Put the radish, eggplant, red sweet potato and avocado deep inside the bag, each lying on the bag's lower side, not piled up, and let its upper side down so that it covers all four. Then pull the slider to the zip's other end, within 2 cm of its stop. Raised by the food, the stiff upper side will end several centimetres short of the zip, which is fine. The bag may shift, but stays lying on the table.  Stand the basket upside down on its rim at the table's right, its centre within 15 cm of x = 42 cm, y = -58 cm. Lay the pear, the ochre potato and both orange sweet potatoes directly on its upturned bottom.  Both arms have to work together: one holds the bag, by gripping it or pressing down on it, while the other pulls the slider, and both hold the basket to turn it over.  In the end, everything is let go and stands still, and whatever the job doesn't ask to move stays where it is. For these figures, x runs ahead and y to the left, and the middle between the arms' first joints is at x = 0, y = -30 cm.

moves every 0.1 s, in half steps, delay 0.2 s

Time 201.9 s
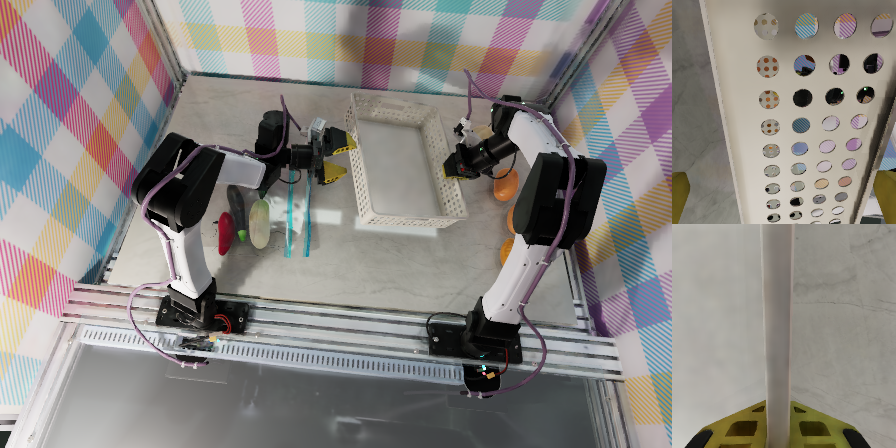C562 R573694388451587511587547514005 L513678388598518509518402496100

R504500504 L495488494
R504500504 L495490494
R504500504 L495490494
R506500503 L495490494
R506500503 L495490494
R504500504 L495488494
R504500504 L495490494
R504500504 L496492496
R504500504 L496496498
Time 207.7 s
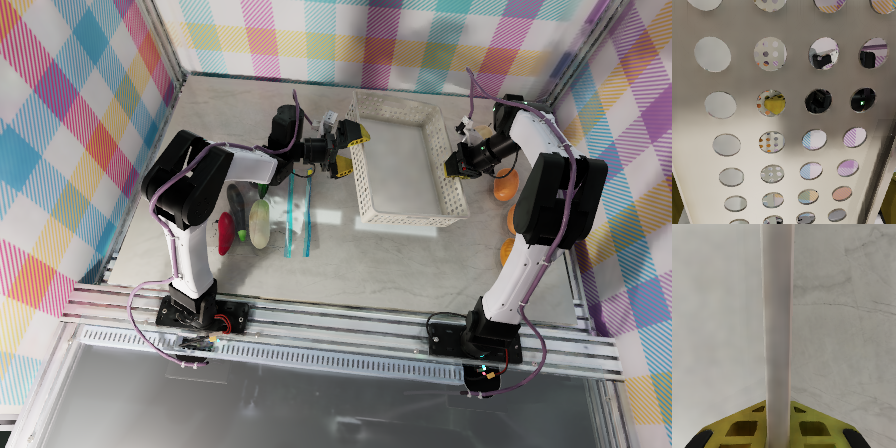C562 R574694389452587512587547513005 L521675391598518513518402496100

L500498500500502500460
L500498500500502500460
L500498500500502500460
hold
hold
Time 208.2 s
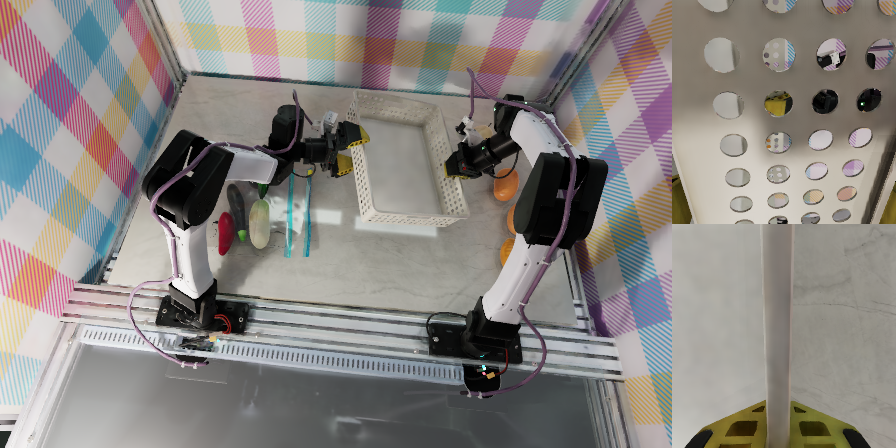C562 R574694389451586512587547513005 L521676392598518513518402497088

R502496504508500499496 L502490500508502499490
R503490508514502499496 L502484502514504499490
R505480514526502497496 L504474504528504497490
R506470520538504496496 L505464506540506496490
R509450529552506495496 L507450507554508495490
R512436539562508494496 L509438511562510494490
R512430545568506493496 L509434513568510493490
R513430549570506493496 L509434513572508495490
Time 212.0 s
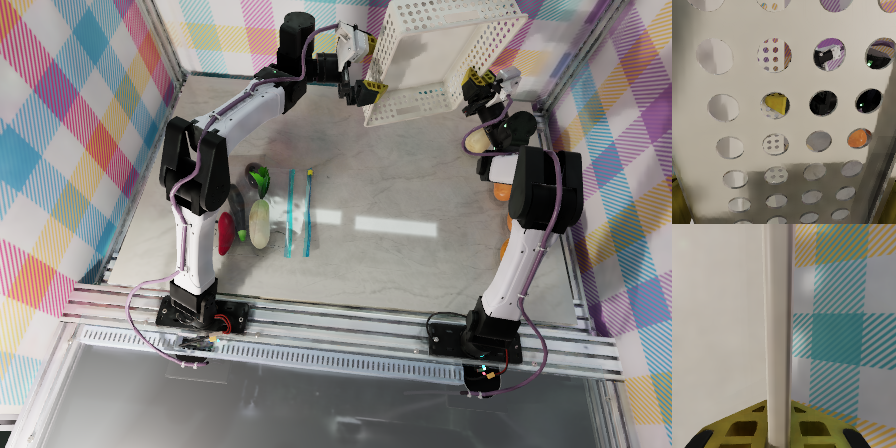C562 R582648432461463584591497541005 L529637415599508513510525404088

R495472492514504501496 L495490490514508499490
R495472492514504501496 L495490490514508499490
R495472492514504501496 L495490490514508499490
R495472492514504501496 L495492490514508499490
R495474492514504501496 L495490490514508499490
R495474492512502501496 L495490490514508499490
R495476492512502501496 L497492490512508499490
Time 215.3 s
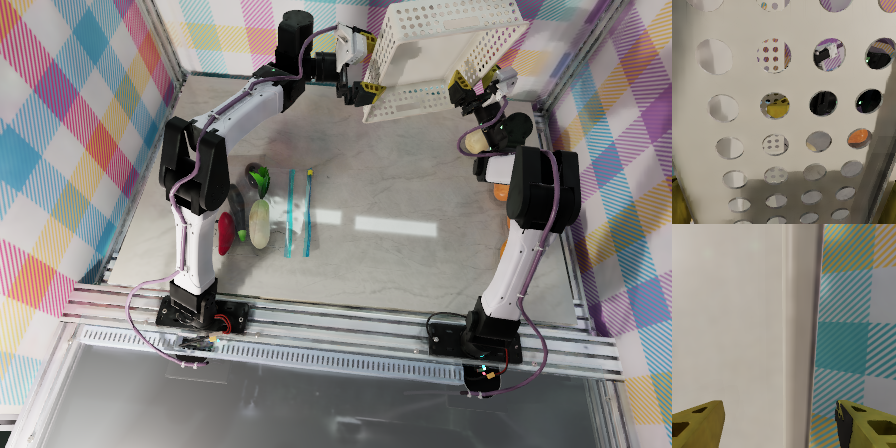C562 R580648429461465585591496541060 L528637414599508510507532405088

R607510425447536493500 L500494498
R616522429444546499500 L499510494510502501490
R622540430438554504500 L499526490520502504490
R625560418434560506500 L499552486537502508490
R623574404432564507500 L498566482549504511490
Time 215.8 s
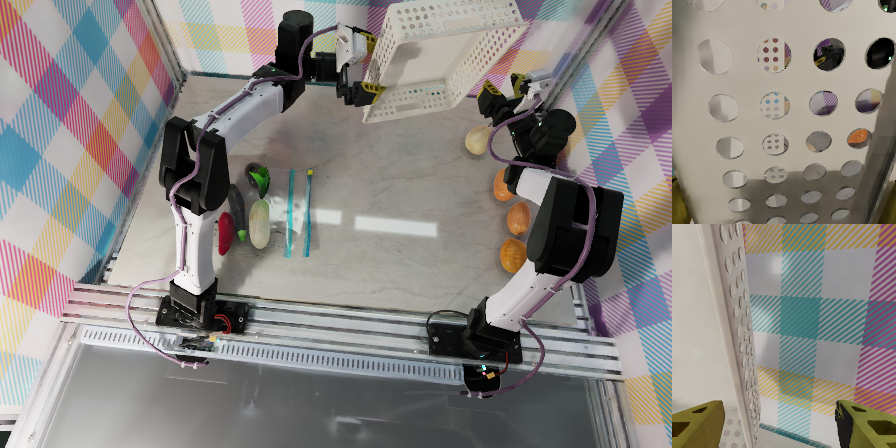C562 R597642415477487597597499523060 L528638414599508510506533406088

R612592387430562507500 L498562478563504512490
R601604376429560509500 L498550478573504509490
R583628379423552511500 L498542480577502509490
R569646385417546514500 L496534482581500508490
R550662397413536518500 L495528486583500508490
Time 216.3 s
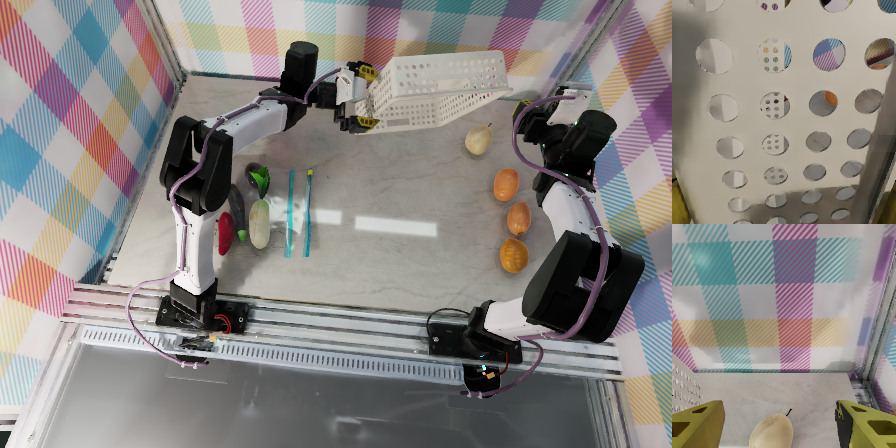C562 R616648398511520597599504488060 L528659410598517507496553416088

R537658402416530522500 L495524486585500508490
R525638405420524522500 L495520488585500508490
R521628408422520522500 L499522486583500508490
R512622398420518522500 L505524485583502510490
R503614387418516524500 L510530483582502512490
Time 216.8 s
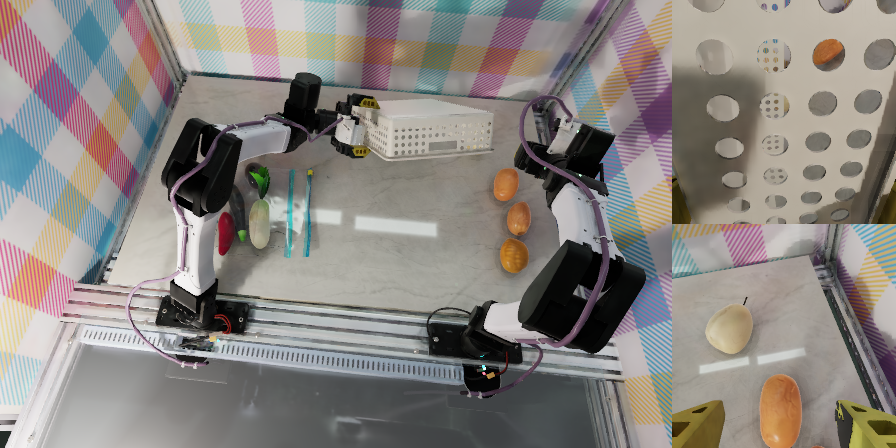C562 R621672386520561577596506471060 L528674406597523509488577438088

R497592388426514521500 L526540479580502514490
R493574390433512518500 L538556476576502519490
R493554402445510515500 L538566480562500518490
R494540414453508513500 L533580489550498515490
R497528428465506509500 L518586502533496513490
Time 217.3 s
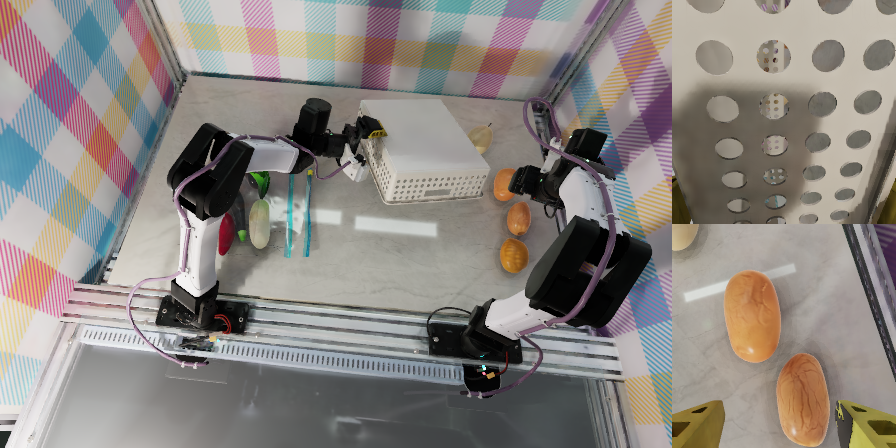C562 R620689371514590541592503462060 L534685398595529513475594478088

R498522438471506507500 L507582511521492510490
R501516448476504506500 L501558514515492507490
R502514456478504504500 L501540512510492503490
R502510462484504504500 L499536508506492503490
R503508466486504503500 L498536504504494504490
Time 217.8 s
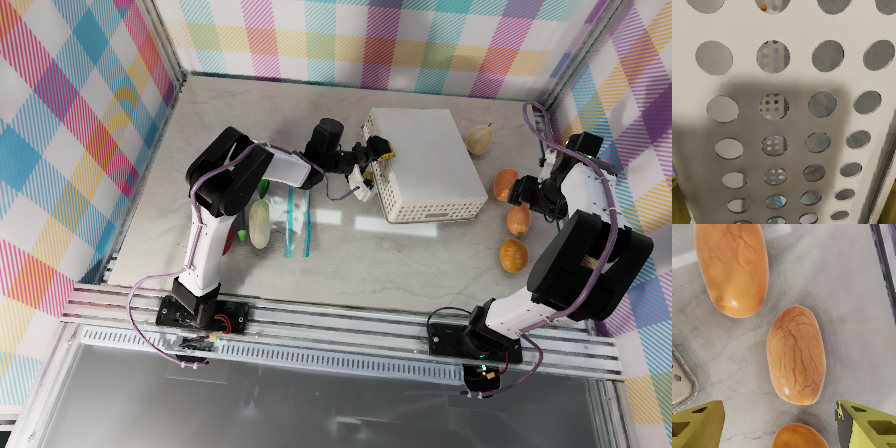C562 R619692365511595530592502461060 L537696398594532516470595490088

R503506468488504503500 L496534502502494504490
R503506468488504503500 L496530502502494504490
R505506469488504501500 L496530502500494504490
R505506469490504501500 L496528502500494504490
R505506471490504501500 L494528503500494504490
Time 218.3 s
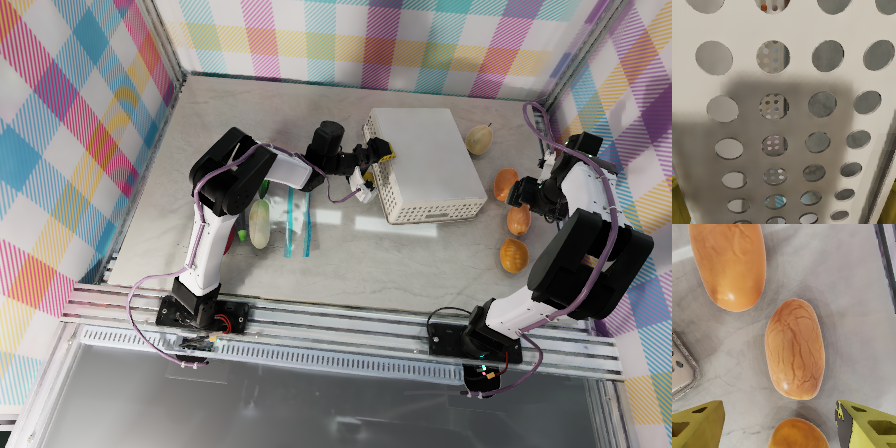C562 R619692364510595528592502460060 L537697398594531517470595492088

R503506472490504503500 L494528503500494504490
R503506472490504503500 L494528503500494504490
R503506472490504503500 L494528503500494504490
R503506472490504503500 L494528503500494504490
R503506472490504503500 L494528503500494504490
R503504474490502501500 L496526502
R500502482494500501500 L496522502498496504490
R499500490 L496520502496496504490
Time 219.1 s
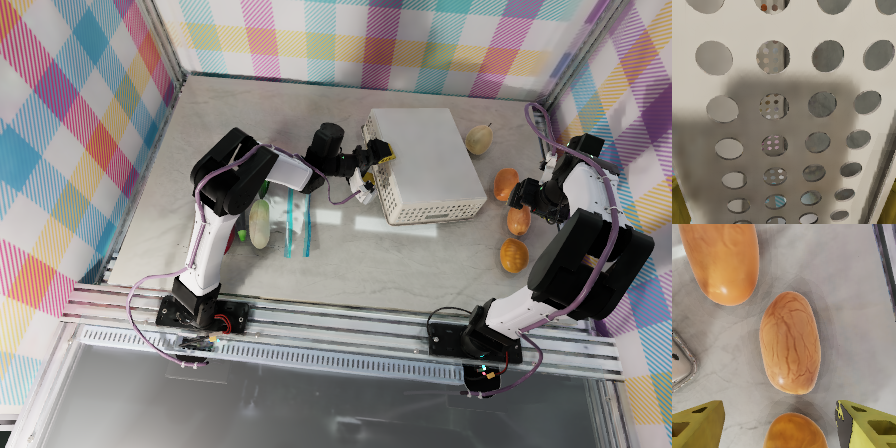C562 R619693362510596525591501459060 L537698398594530518471595493088

R499500494 L494520503496496504490
R501500494 L494520503497496506490
R501500494 L494518503497496506490
R501500494 L494518503497496506490
R499500494 L494518503497496506490
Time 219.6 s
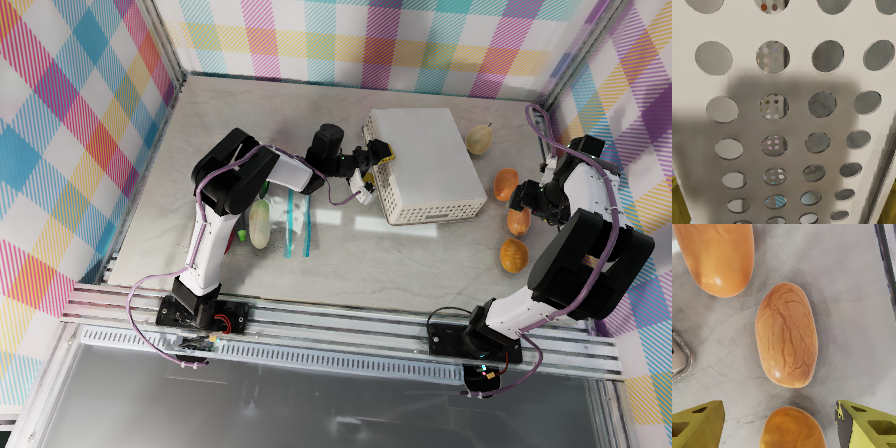C562 R620693361510596524591501459060 L537698398594530518471595494088

R499500494 L494518503497496506490
R498500496 L494518503497496506490
R498500496 L494520503497496506490
L494518501496498504490
L496518500496498504490
L496518500496498504490
L496518500496498504490
R502514504498500498526 L488520499495498513514
R505528508498500498526 L480524496492498519514
R507542513498498498513 L473524495490498525512
R510556519 L469516491490500525500
R510564523 L459510490489496527500
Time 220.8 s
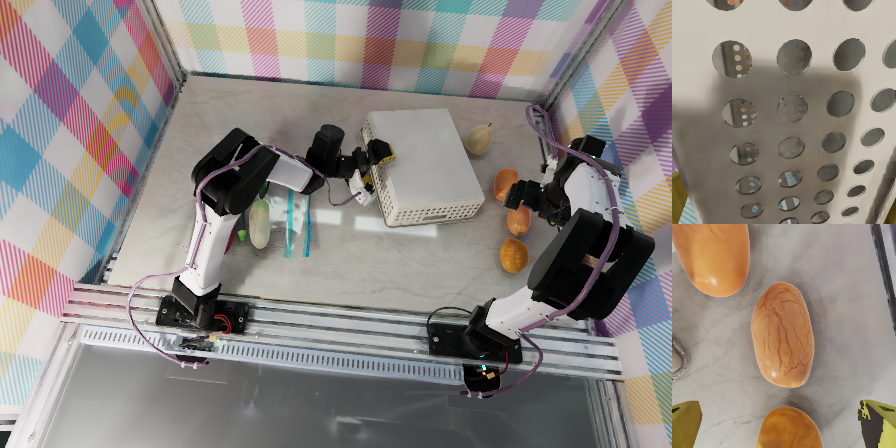C562 R620694361511597524591500459085 L536700398592534520467594493100

R510562525 L449510489487492529500
R510556525 L443508487486488525500
R510550523 L440504486486488521500
R508544521 L443500487488488517500
R506534518 L455498492489490513500
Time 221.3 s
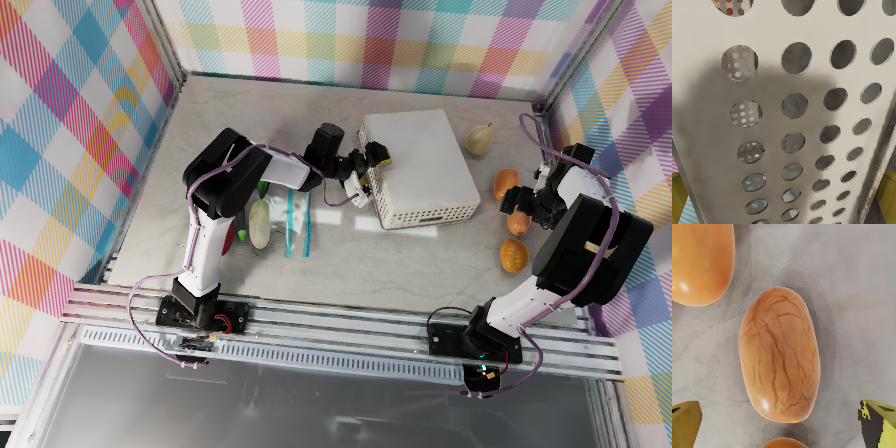C562 R621703363510597522591500459085 L531702396587545522456589490100

R506532516 L459496496491490509500
R503530514 L461492496493492507500
R503534512 L457492494493492507500
R501536510 L457490496492490505500
R501536510 L459490496492490505500
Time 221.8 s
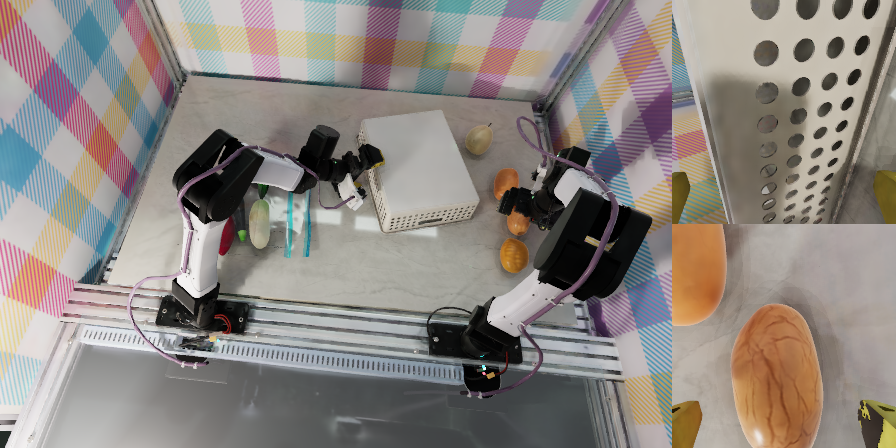C562 R622707365511597523591500459085 L527702395584549525453587487100

R501534508 L464488497492492505500
R501528508 L470488499492494503500
R501522506 L474488499492494503500
R501520506 L476488498492496503500
R498520504 L478488498492496503500
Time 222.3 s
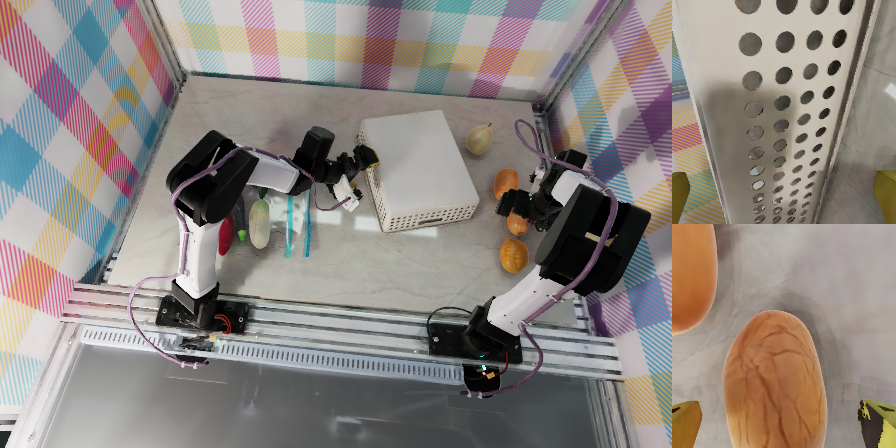C562 R623709366511597523591500459085 L524702395582550527452587486100

R498520504 L478488498492496503500
R498520504 L478488498492496503500
R498520502 L478488498492496503500
R498520502 L478488498492496503500
R498520502 L478488498492496503500
R498520502 L484488498494496501500
R496520504 L492488497
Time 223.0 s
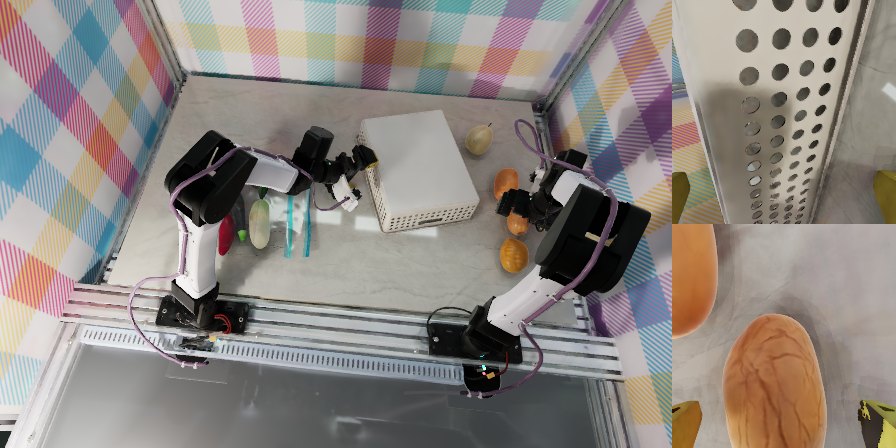C562 R623709366511597524591499459085 L522702395581551527451586484100

R496520504 L498494496
R498520502
R498520502
R498520502 L502496498
R496520504 L502496498
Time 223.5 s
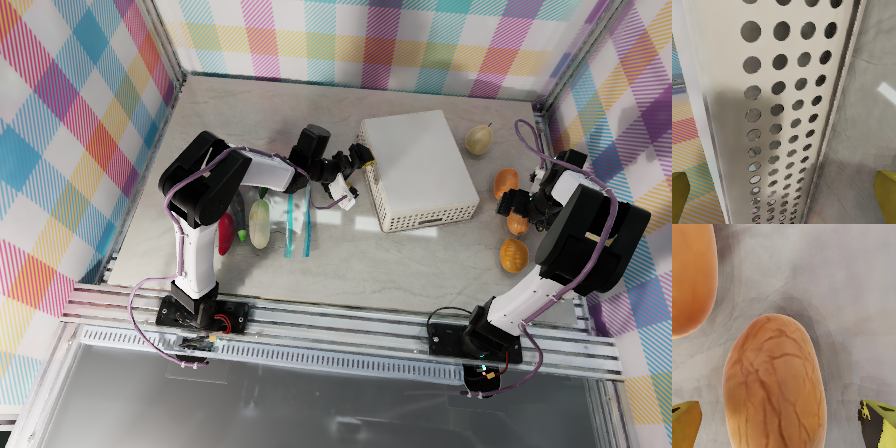C562 R623709366511597524591499459085 L521701395581552528451586483100

R498520502 L502496498
R498520502 L502496498
R498520502 L502496500
R496520502 L502496500
R496520502 L502496500
R498516502 L502496500
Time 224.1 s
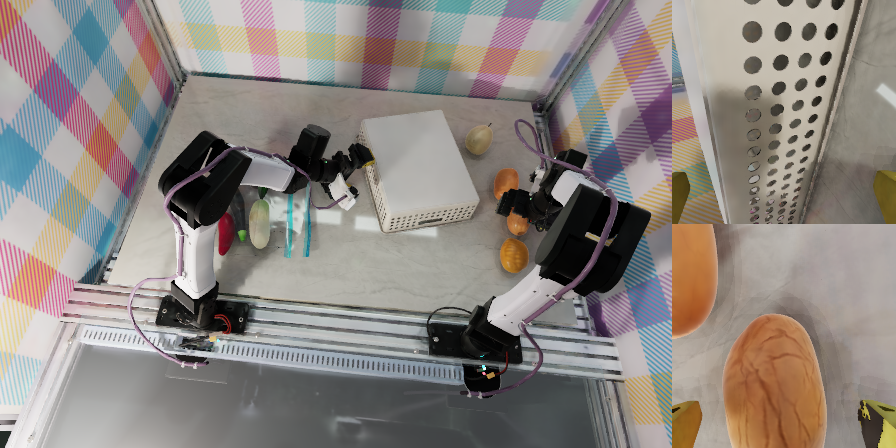C562 R623709366511597524591499459085 L521701395581552528451586482100

R498512504 L502496500
R498512504 L502496500
R498512504 L502496500
R498512504500498498460 L492466499500492500460
R498512504500498500460 L482438498500482500460
R498512502500498500460 L458406498490462501460
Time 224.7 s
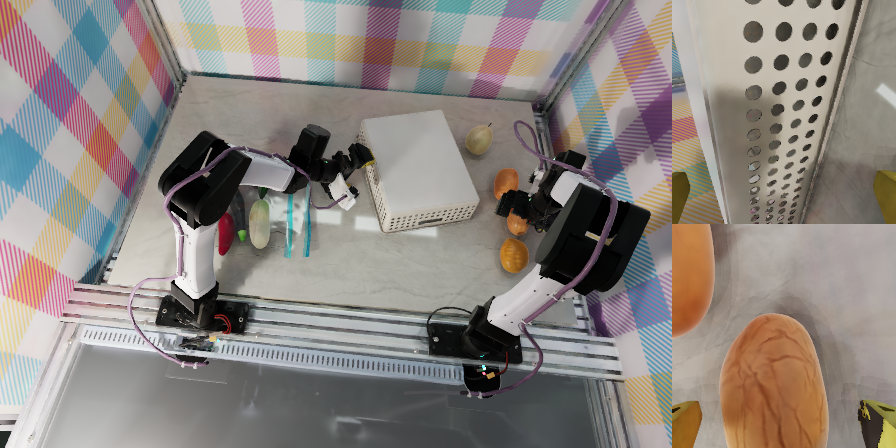C562 R623710366511597524591499459066 L521701395581552528451585481081

R496512502498498500460 L440396500480444500464
R496512502498498500460 L422436506458432502474
R498512502500500500460 L415486510438424502491
R496494500 L415534516422422502500
R494478497 L416544522418418500500
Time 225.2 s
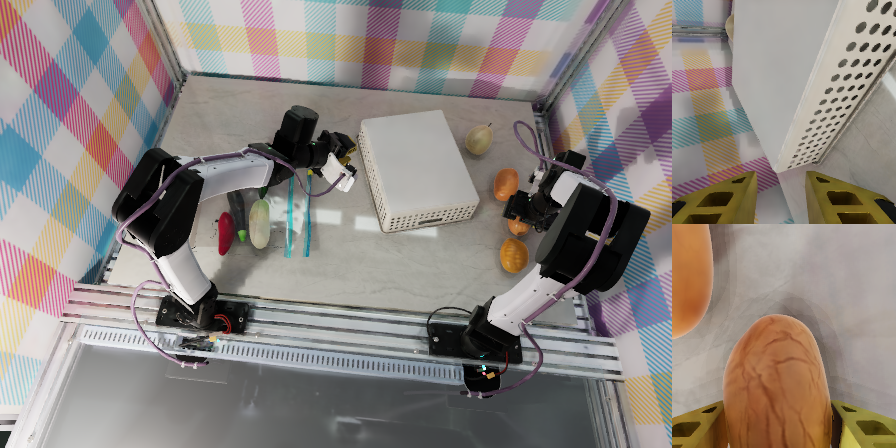C562 R623710366511597523591499459051 L511680394572553545464584459025

R489444491 L416530526423416495500
R487412485 L420522522425414493500
R478368498502496498490 L419524512427414493500
R469344513504494498490 L416528506427412493500
R446346527502488500490 L415530496429410495500
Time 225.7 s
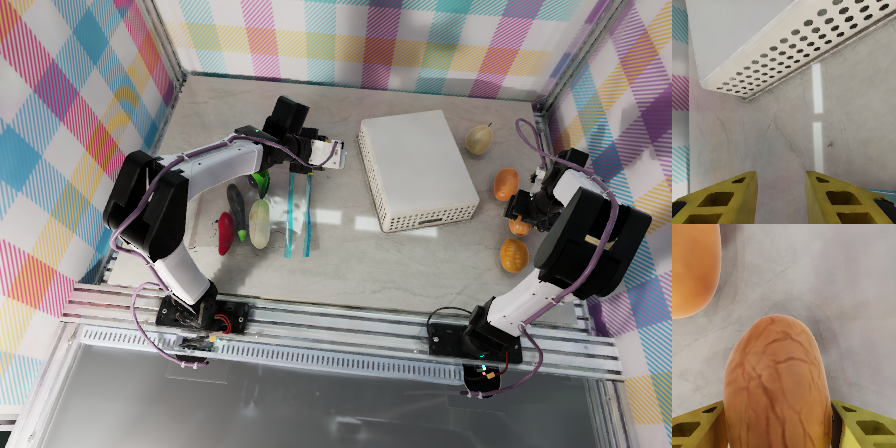C562 R622702364511597523591499460051 L494684397550574546499553415025

R426362525498486502490 L415532490431408497500
R403398535496482504490 L414530484434406498500
R390426547496482504490 L414528480434404500500
R379462558496480504490 L411524474436402504500
R378488568496482502490 L413522468438400506500
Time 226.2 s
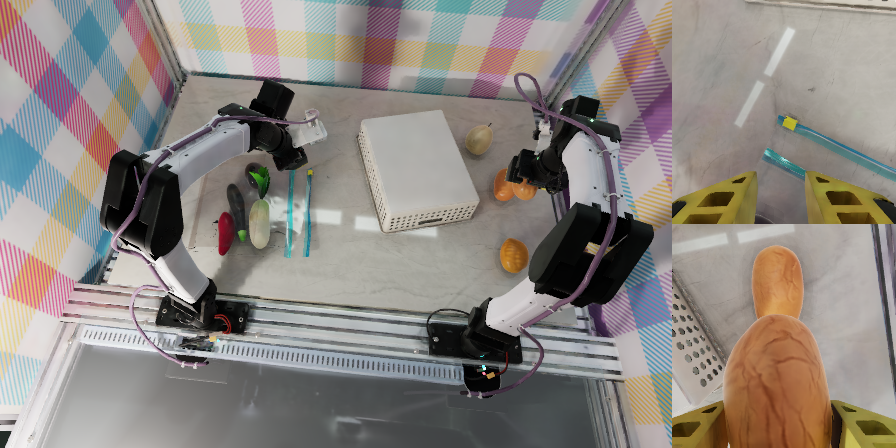C562 R609675376510595530597498474051 L479684395531587537551518416025

R378504566496482502490 L412518458441400510500
R376502566500484502490 L411512454443398512500
R374496564504484502490 L419510454449408515500
R372494565506484501490 L428508457453418517500
R370496565506484501490 L442508461461436516500
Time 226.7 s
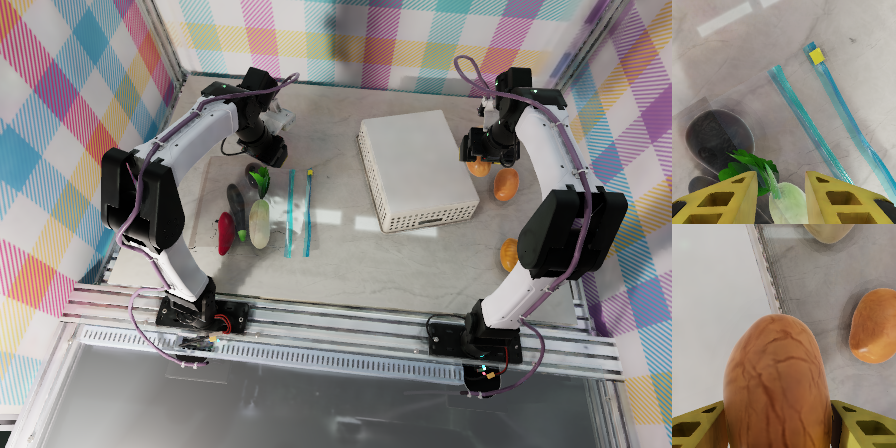C562 R582675389503595530600499494051 L464682389513597522591497458025

R370500565506484501490 L453508466467448515500
R372504569506482501490 L463510473473462513500
R374508568504482500490 L472510481479470512500
R391518561504486500490 L477512488483480512500
R406528549502488500490 L481512494485486511500
